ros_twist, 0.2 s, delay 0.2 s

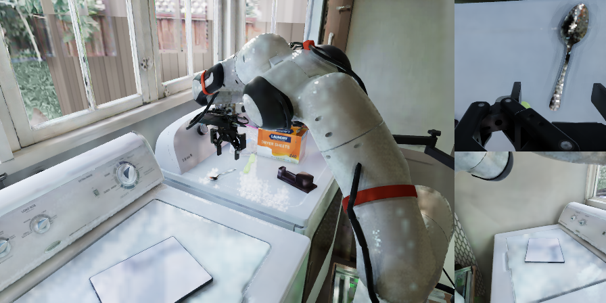R 511 -463 87, -4 8 -100, 97 -22 -6, 77. Camera 130 475 606, 34 -83 -44, -93 -38 0

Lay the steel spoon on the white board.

twist: {linear: {x: 0.028, y: 0.010, z: -0.001}, angular: {x: -0.11, y: -0.03, z: -0.14}}
gripper: {position: 0.078}
